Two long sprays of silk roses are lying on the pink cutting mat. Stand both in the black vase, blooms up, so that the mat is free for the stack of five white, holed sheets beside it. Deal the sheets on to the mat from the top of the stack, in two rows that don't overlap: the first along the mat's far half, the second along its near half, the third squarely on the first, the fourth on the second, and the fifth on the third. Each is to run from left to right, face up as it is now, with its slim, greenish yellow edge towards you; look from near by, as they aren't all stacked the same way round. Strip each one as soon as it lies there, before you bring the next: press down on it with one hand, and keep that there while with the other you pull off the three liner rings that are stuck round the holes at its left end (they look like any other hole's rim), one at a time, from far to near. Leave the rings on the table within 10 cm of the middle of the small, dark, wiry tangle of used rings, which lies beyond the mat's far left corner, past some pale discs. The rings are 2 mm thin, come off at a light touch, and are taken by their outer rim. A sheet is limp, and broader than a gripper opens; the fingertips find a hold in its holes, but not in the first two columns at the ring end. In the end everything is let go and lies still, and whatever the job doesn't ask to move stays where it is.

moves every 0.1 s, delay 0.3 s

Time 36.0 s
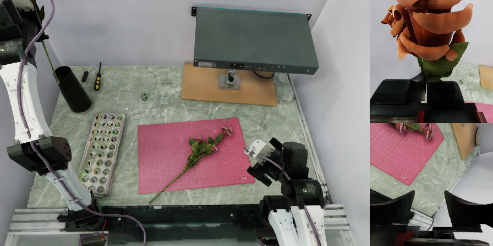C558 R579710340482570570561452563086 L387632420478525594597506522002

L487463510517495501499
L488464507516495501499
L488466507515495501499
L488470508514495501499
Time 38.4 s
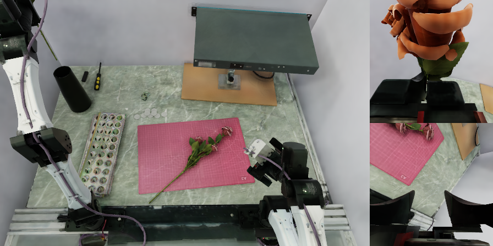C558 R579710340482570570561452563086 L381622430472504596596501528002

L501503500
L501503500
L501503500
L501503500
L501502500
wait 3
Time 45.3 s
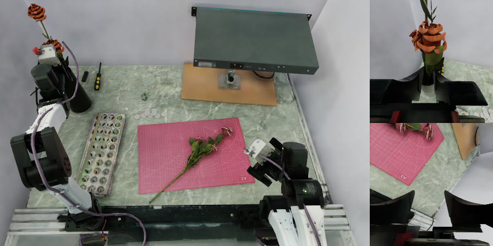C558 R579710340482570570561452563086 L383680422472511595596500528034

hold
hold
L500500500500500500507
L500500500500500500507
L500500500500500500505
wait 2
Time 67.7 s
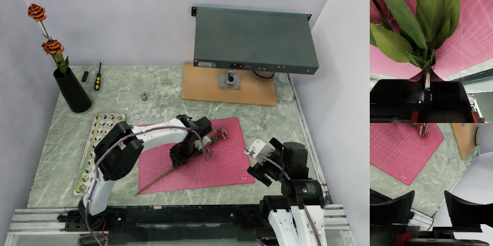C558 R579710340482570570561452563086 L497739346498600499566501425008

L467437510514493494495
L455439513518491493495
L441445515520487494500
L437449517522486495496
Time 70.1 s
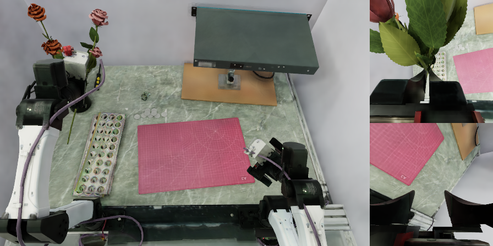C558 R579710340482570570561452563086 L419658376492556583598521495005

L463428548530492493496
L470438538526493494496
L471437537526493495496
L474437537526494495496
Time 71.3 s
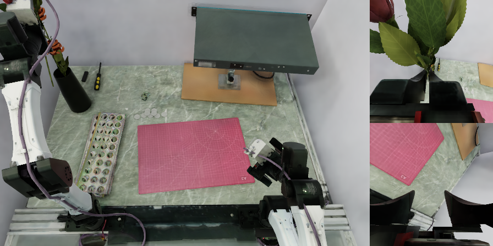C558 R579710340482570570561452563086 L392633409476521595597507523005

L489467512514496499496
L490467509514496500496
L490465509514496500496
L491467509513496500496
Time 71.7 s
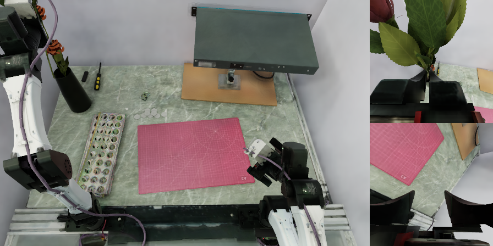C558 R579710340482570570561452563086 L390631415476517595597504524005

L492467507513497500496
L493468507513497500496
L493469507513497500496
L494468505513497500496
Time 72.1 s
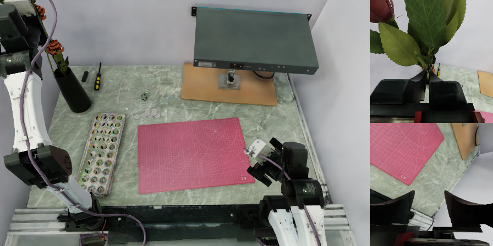C558 R579710340482570570561452563086 L388631418474515595597503526005

L494468503512497500496
L495468501512498501496
L496467500512498501496
L496468500512498501496
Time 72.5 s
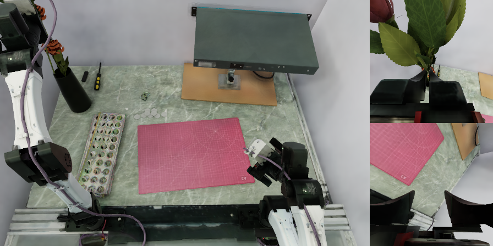C558 R579710340482570570561452563086 L387631420473515595596503527004

L496469500511498501496
L496471500511498501496
L497477500508499500496
L498488500505499500496
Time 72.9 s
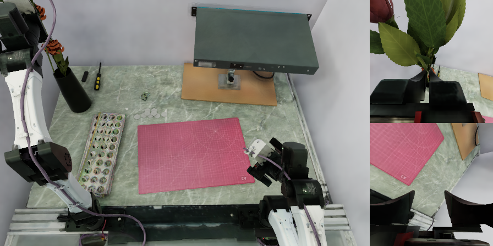C558 R579710340482570570561452563086 L387629420473512596596502527004

L498496500
L498502500
L498505500
L499506500
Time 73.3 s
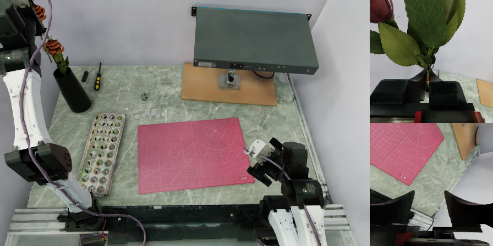C558 R579710340482570570561452563086 L387622420472503596596500528004

L499506500
L499506500
L500505500
L500505500
L500506500
L500505500
L500505500
L500503500
L500502499
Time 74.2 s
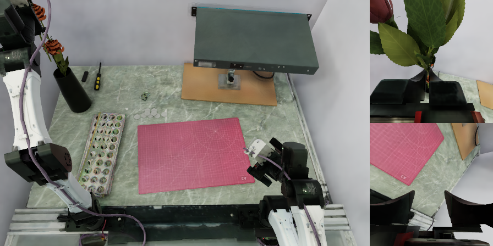C558 R579710340482570570561452563086 L386622420471503596596500529004

L500502499
hold
hold
hold
hold
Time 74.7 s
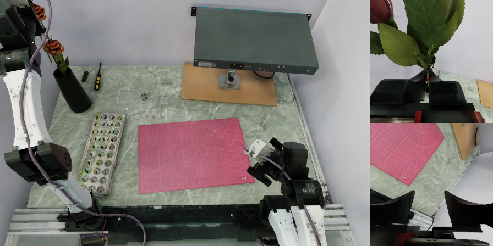C558 R579710340482570570561452563086 L386623420471504596596500529004

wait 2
L500505500500500498496
L500511500499500495496
L499516499499500494496
L500513498501500494496
L501511496503500495496
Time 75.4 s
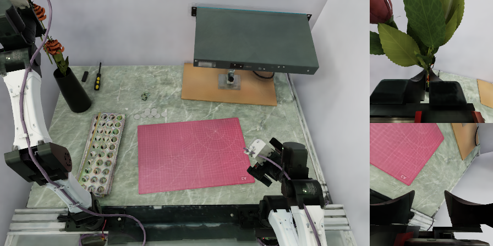C558 R579710340482570570561452563086 L386625420471506596596500529004

L503506495506500497496
L504501495508500499496
L504499496509500501496
L502503497509500501496
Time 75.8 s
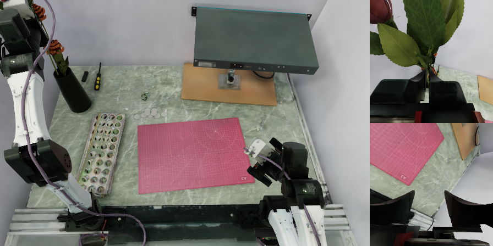C558 R579710340482570570561452563086 L385637421471515594595496530004

L501510498509500501496
L501516498509501501497
L499518498509500502497
L499509499510501502497
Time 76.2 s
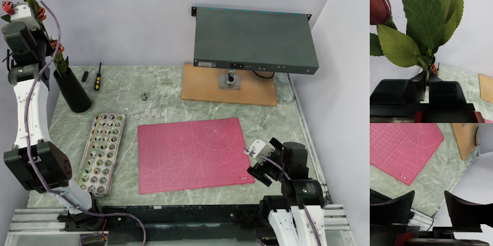C558 R579710340482570570561452563086 L385646420471516594595495530004

L499507500510501502497
L499507500511501502497
L501505500511501502497
L501507500510502502497
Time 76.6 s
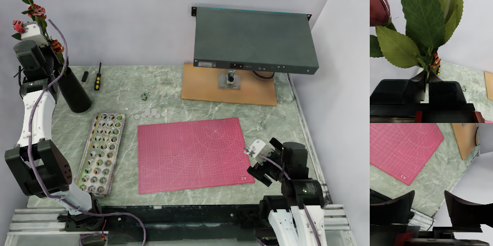C558 R579710340482570570561452563086 L384663419470518594595495531004

L501504501510502502497
L501503502510502503497
L501496503510502502497
L502494504509502502497
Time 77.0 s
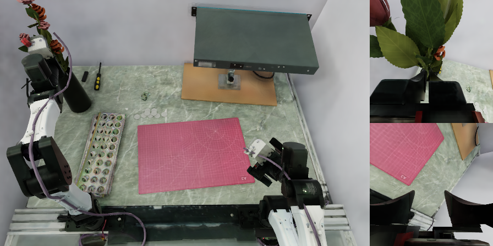C558 R579710340482570570561452563086 L383672418469517594595494532004

L502494505508502502497
L501499504507502501497
L501503504505502501497
L501503504505502501497
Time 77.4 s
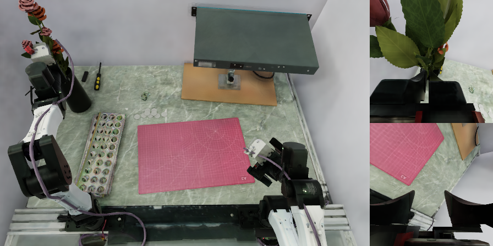C558 R579710340482570570561452563086 L383676417469513594595494532004

L502503505504502501497
L502505506504502500497
L502505506503502500497
L502505506503502500497
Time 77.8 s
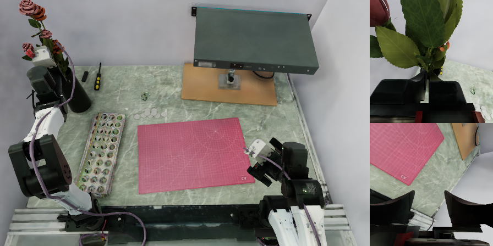C558 R579710340482570570561452563086 L383678417469511595595494531004

L502505505503502500497
L502502505503502500497
L502501505
L502499505
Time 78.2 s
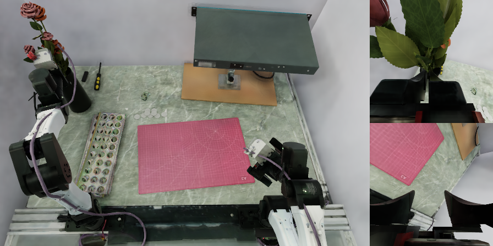C558 R579710340482570570561452563086 L383680417469510595595494531004

L502499505
L502499505
L502500504
L502499502
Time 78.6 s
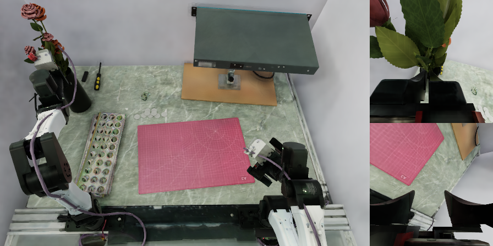C558 R579710340482570570561452563086 L383681417469509595595494531004

L501498501
hold
hold
hold
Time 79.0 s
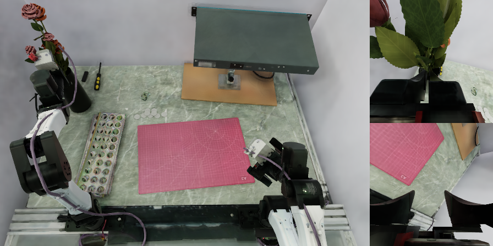C558 R579710340482570570561452563086 L383681418471508595595494530004

hold
L500501500499500500514
L500501500499500500507
L500501500499500500505
hold
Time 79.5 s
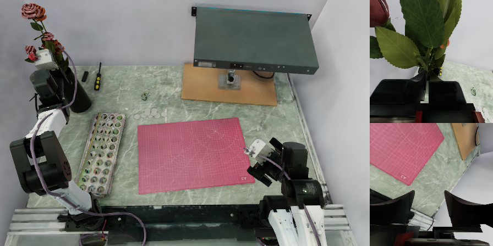C558 R579710340482570570561452563086 L383680418471508595595493529004

hold
hold
hold
R497504507494506501489 L500500500500499500509
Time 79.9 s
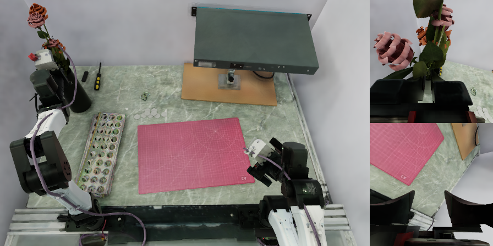C558 R579710340482570570561452563086 L384680418471508595595493529010

R494508514489512502489 L500500500500499500509
R491511520484517504482 L500500500500500500531
R494507525484523504489 L500500500500500500525
R497501529488527504482 L500500500500500500524
R496499530490527504489 L500500500500499500508
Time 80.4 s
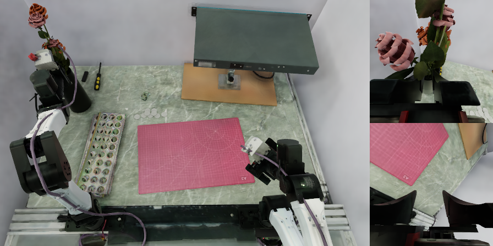C558 R576714341483576562561459567074 L384680418471508595595493529022

R493499528490525504482 L504498486500500500505
R493500525490523504489 L508496471
R494499520493519503492 L511495466
R493499518493518503489 L512489459
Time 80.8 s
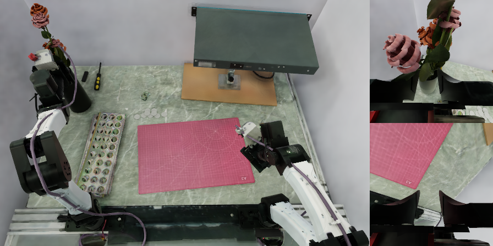C558 R574718346493588547576474560053 L384681418471508595595493529049

R493501518491518502489 L511489458
R494502516491516502492 L510493463
R494505514488517502489 L511497464497503502500
R494506512486519502489 L513499467495506504500
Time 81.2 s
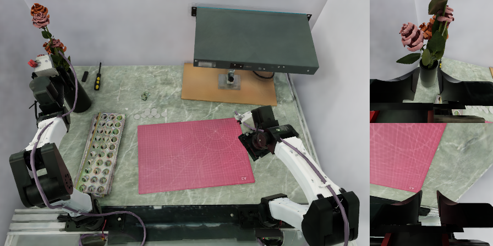C558 R572720352498593537586483548037 L387679409471508595595493530049

R492506515483521503482 L515508470490511508500
R491508515481522503489 L516513475486515511500
R491508511480522504486 L518517480484519513500
R493507509480522504493 L519522482482521514500
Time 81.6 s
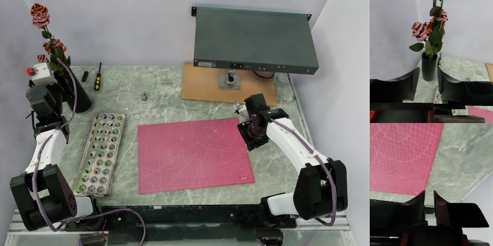C558 R568722359501596526593489536022 L389677399472508596596495528049

R495504503483519503490 L519518483482522515500
R496502499486515502500 L520512483483523516500
R498499492489510501500 L520505484485524517500
R500496491492507501500 L520502483486524517500
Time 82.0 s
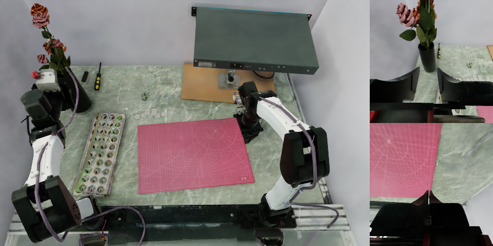C558 R564726367501600508598497517000 L393684392487524596599509512049

R502496490494504500500 L519504482486524517500
R503496491495503500500 L519506481485524517500
R503497492496503500500 L518507481485524516500
R503497493496502500500 L518509481484523516500
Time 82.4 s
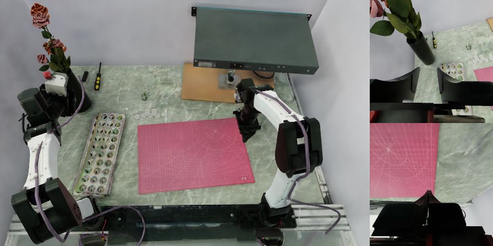C558 R563726367501600503599499511000 L397687389500536593597521492049

R503497494497502500500 L519513481484523515500
R501497496 L520517481483524514500
R500499498 L520518480482524514500
L522516481482525513500
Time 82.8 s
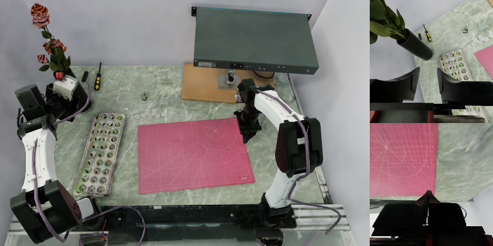C558 R564726366501600501600499509000 L400688384510550586590533471049

L522516480482525513500
L520519479482524514500
L519523477482523515500
L517526477482522515500
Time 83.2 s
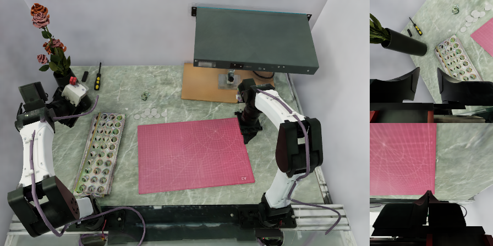C558 R564725365501600499600499509000 L404692380518565574577537448049

L516527477482522515500
L514526478483521515500
L513525479483521516500
L513525478483521516500
